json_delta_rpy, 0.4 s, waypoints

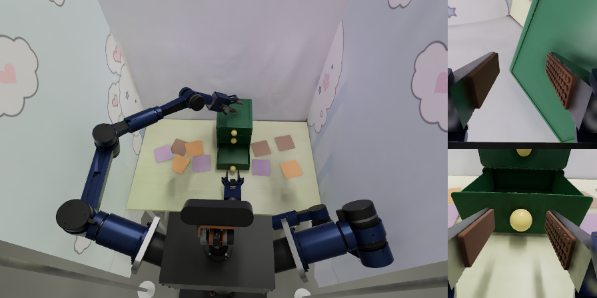R 416 -35 68, 95 1 -30, 1 -100 0, 50. L 680 -49 286, 38 -66 -64, -31 56 -76, 46. Camera -187 -29 1282, 52 3 -85, 4 -100 -1

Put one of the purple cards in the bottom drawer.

{"right": {"position": {"x": -0.8, "y": 0.6, "z": 3.7}, "rotation": {"roll": -0.5, "pitch": -0.2, "yaw": -0.5}, "grip": 0.60}, "left": {"rotation": {"roll": 0.1, "pitch": 0.4, "yaw": -0.6}, "grip": 0.60}}
